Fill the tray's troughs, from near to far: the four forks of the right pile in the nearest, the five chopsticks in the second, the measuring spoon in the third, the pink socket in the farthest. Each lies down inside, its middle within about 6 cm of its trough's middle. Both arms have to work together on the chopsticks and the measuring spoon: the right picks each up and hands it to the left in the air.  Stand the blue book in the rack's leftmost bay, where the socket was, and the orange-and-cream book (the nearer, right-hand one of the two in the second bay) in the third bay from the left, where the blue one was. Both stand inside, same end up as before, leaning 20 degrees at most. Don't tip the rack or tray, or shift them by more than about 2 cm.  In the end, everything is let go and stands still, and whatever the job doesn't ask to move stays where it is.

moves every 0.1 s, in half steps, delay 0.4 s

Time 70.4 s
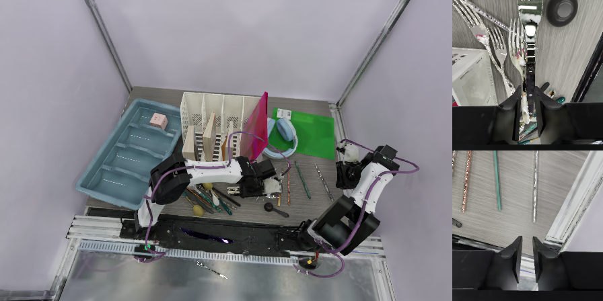C559 R614709341489591540597501523017 L528731338527596504500505400018

L506470503503500494490
hold
L496514499
L497516500
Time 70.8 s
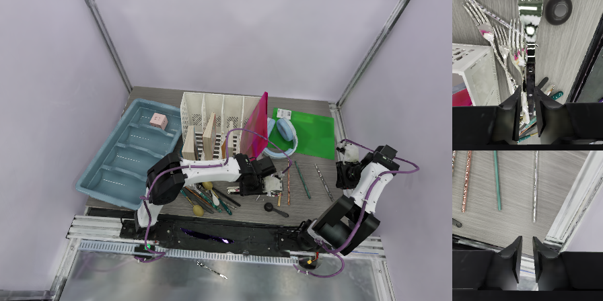C559 R614709341489591540597501523017 L530722338533594506500507400018

L499516501
L501516501
L501514501
L501514501
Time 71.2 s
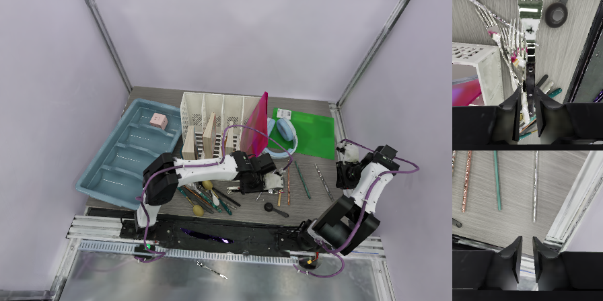C559 R614709341489591540597501523017 L529720338534594507500507400018

L501512501
L501508501
hold
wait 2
L472480507507502498490
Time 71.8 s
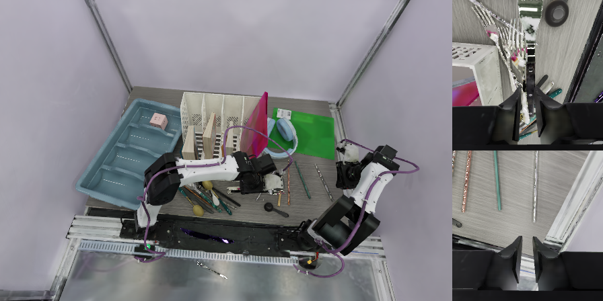C559 R614709341489591540597501523017 L529722338532595506500506400018

L441460514511504500490
L416450515514506499490
L400436517517508499490
L395434520520508499490
L414456516516506504490
L408474511514506508490
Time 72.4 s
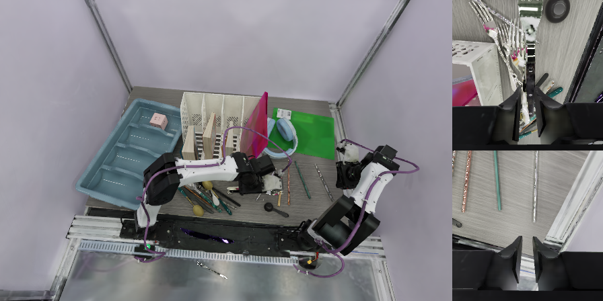C559 R614709341489591540597501523017 L525721338531595507498508400018

L404484507515506511490
L386484506516508512490
L403478508513506509490
L404476507516506506490
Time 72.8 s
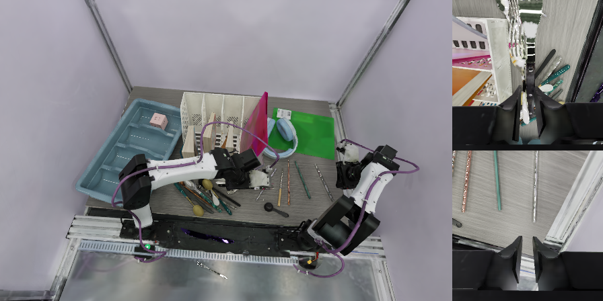C559 R614709341489591540597501523017 L515710340535592514496516401018

L400486505516506509490
L384498499516508515490
L401498501513506512490
L402500502515506514490
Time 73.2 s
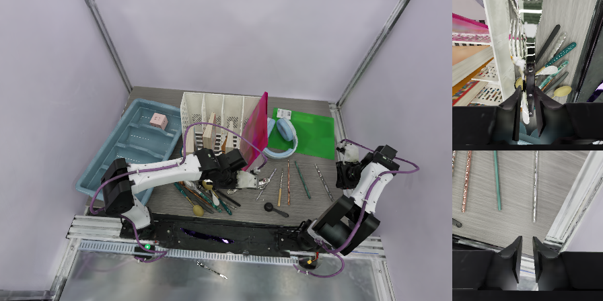C559 R614709341489591540597501523017 L504706341535592518493522403018

L400510502513504515490
L384520502513504518490
L400518500512504517490
L400512505511502518490
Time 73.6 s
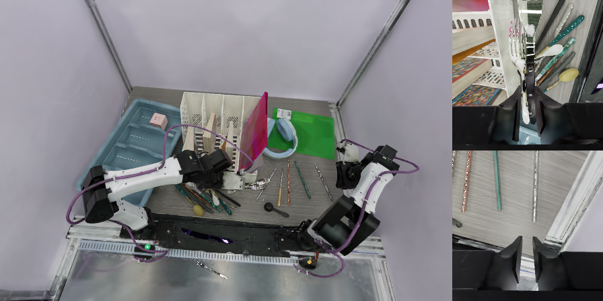C559 R614709341489591540597501523018 L491704341534591524490528405018

L400510508509500519490
L387514513507498522490
L400516508505498521490
L401512509502498521490
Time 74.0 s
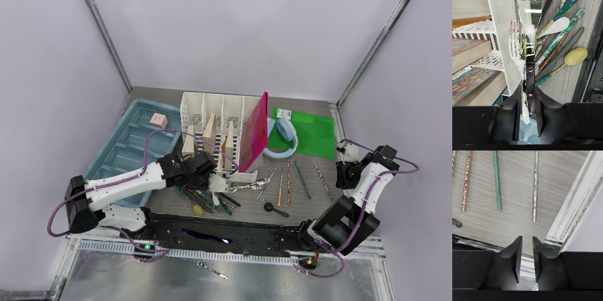C559 R614709341489591540597501523018 L479704341531591528488534407018

L400510511500498524490
L390510516498494526490
L407512506497496524490
L411508508492496523490
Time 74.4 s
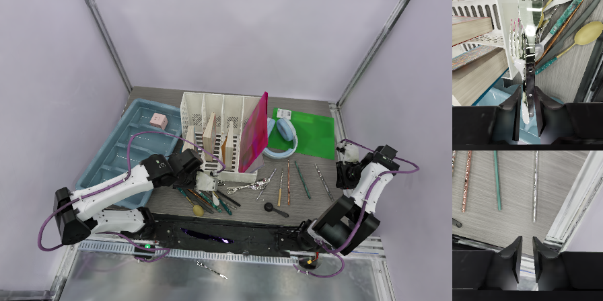C559 R614709341489591540597501523018 L467704344526591533489537408018

L410506512491496524490
L400500519488490525490
L421496514489496520490
L428488510488496516490
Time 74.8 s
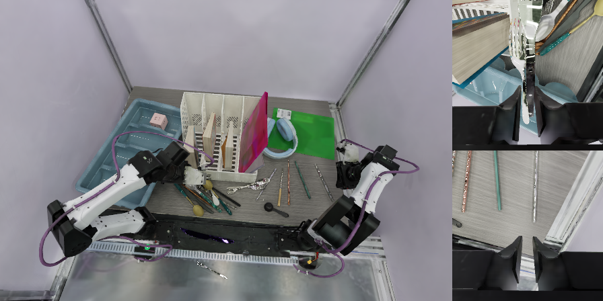C559 R614709341489591540597501523018 L455702348517592536492537408018

L425482507488496513490
L412478506485490513490
L429484500485494510490
L433486490482496508490
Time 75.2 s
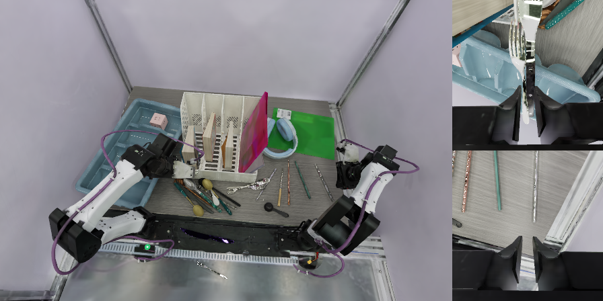C559 R614709341489591540597501523018 L441702352505594533497533406018

L430488481479496505490
L416482476477490504490
L434486477480494504490
L439488468480496501490
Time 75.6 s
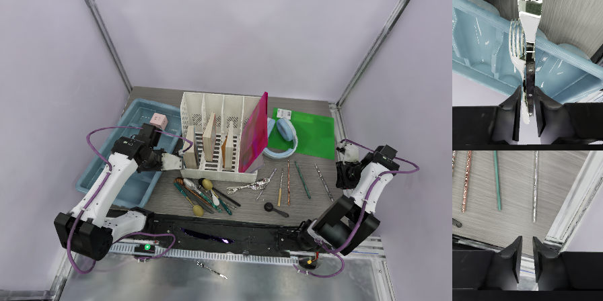C559 R614709341489591540597501523018 L429698355497596529504530405018

L439488460480496498490
L426484453479490494490
L439486460481494496490
L449494452478496491490
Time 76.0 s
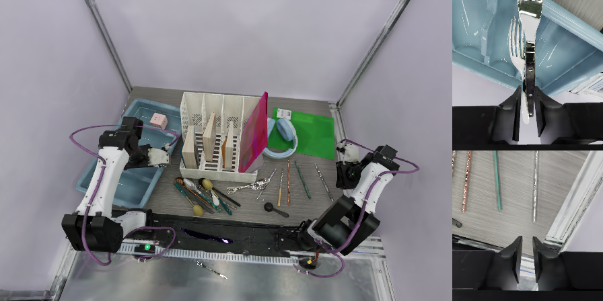C559 R614709341489591540597501523018 L417695354492597523512524404018

L451500444478498485490
L441500434477492481490
L460500446481496485490
L483532465478506477490
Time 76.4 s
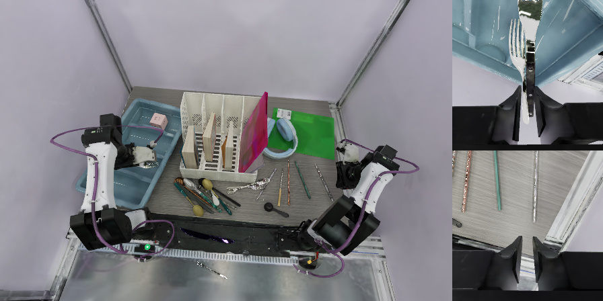C559 R614709341489591540597501523018 L405692350490598516521518404018

L498562479475512468490
L501572482473510464490
L507588487472510463490
L520596494475514463490
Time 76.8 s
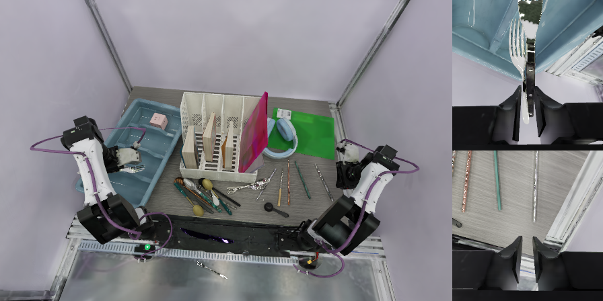C559 R614709341489591540597501523018 L394692343494599508529510405018

L525602499475516463490
L524602498476514467490
L522592493479512473490
L524578489482510475490
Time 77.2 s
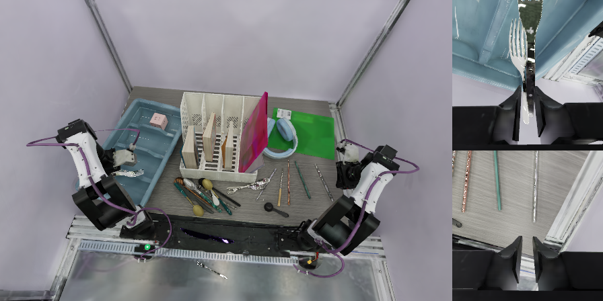C559 R614709341489591540597501523018 L392702343507600496526495404018

L524564486485508478490
L525550485488508481490
L526544481488506483490
L526538478488506486490
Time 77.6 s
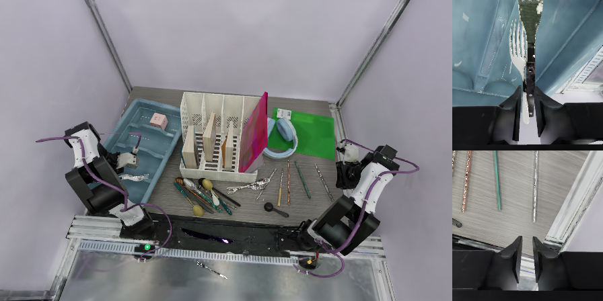C559 R614709341489591540597501523018 L392716346517598486520483403018

L527534476488504486490
L527534476488504486490
L523534478490504488490
L522534479488504489490
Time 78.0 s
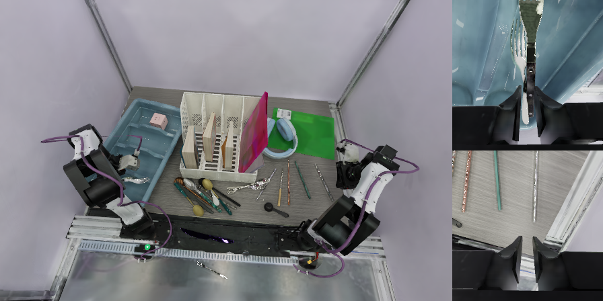C559 R614709341489591540597501523018 L392721347519597483517480404018

L523534478488504489490
L522528479488504489514
L522524479490502490512
L522518479491502492511
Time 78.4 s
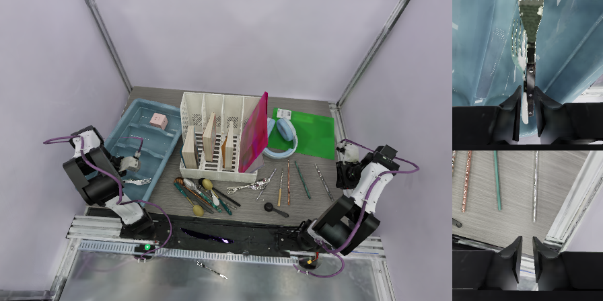C559 R614709341489591540597501523018 L392724346521596481516477404018

L526514472490502490500
L529512469488502489500
L528512466487502488500
L526508469488502489500
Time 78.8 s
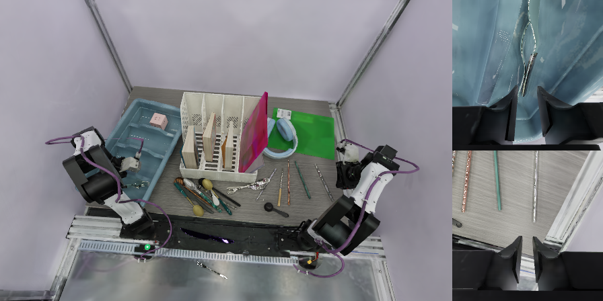C559 R614709341489591540597501523018 L391726347520596482515478404029

L520502478491502492500
L515500484493502493500
L510498493497502494500
L506498497
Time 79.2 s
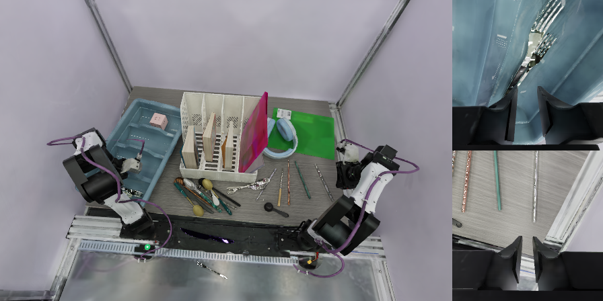C559 R614709341489591540597501523018 L393728345522595479515476404029

hold
hold
hold
hold
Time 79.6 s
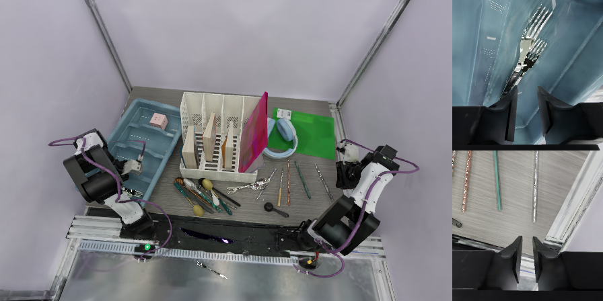C559 R614709341489591540597501523018 L395727343524594476513473405029

hold
L497466503509494502500
L497432503516488504500
L499392507529480510500
L496360513540474515500
L527362530541476527500
L560380539532480533500
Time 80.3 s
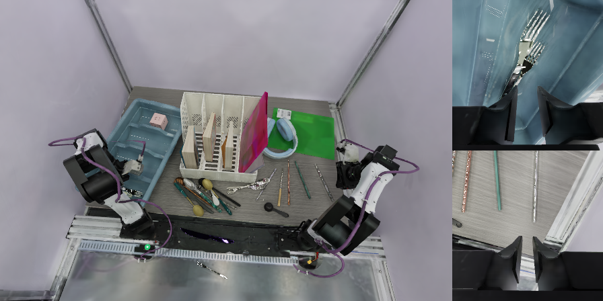C559 R614709341489591540597501523018 L396726343526593476513472405029

L584424542521488533500
L585452543517490535500
L568470538516486536500
L538480530514482532500
